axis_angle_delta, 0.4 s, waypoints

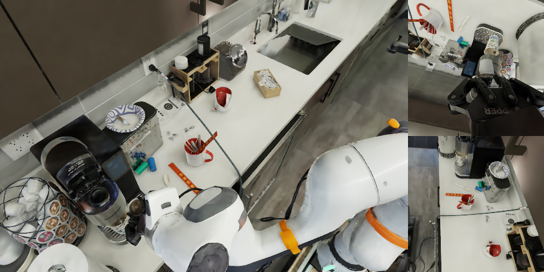R 508 455 344, 76 -1 -65, -20 95 -24, 44. Camera 187 525 999, 43 -44 -79, -72 -69 -1

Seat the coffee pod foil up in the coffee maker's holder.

position: 9.6 4.4 1.6; rotation: 0.81 -0.01 -0.58 17.5; gripper: 0.4
